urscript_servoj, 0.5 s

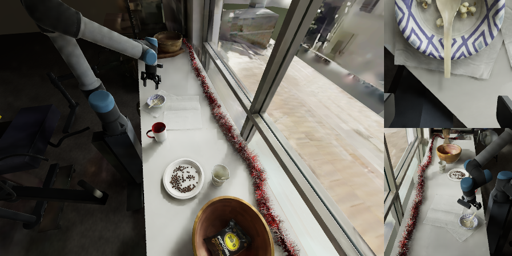R joints -154 -90 127 -107 -100 -27, 252 225 176, -22 -30 -93, 82 -58 0, 85. Camera 319 -729 836, 15 62 -77, 97 -23 0
servoj([-2.6851, -1.5754, 2.2171, -1.8709, -1.7469, -0.4666])
rq_move(1)

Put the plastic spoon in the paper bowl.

servoj([-2.6851, -1.5793, 2.2143, -1.8641, -1.7467, -0.4664])
rq_move(0)
